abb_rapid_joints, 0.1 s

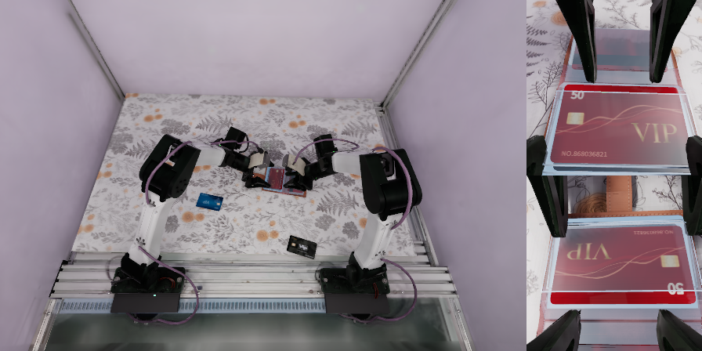R joints 13 112 58 -18 -41 -62, 345 -121 20, 10 68 -73, 99 -17 -2, 48. L joints -29 134 82 -6 57 53, 363 -52 21, -14 -87 -46, -99 16 1, 87. Camera -110 4 850, 49 -4 -87, 0 -100 4
T_ROB_R: MoveAbsJ [12.6,112.1,58.0,-17.6,-40.6,-61.5], vmax, fine, tool0;
T_ROB_R: g_MoveTo 48.1;
T_ROB_L: MoveAbsJ [-28.8,134.2,82.0,-6.2,56.9,53.0], vmax, fine, tool0;
T_ROB_L: g_MoveTo 86.5;

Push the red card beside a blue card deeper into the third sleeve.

T_ROB_R: MoveAbsJ [12.6,111.9,58.2,-17.8,-41.4,-61.9], vmax, fine, tool0;
T_ROB_R: g_MoveTo 52.9;
T_ROB_L: MoveAbsJ [-29.0,134.2,82.2,-7.4,55.9,53.7], vmax, fine, tool0;
T_ROB_L: g_MoveTo 87.1;
